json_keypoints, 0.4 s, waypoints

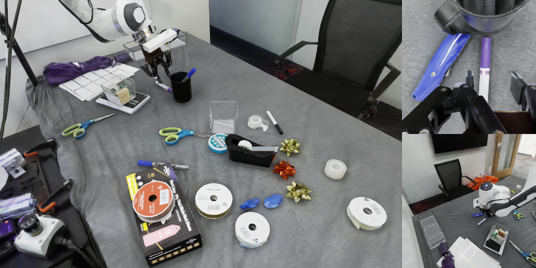R 677 195 65, 17 -23 -96, -98 -14 -14, 47. Camera 264 -724 629, 40 63 -67, 82 -57 -6
{"arm": {"points": [657.2, 222.3, 179.9, 710.1, 199.9, 69.3, 644.6, 190.2, 60.2]}}

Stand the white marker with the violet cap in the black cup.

{"arm": {"points": [669.9, 212.2, 165.7, 718.6, 193.7, 52.6, 653.1, 184.4, 45.5]}}
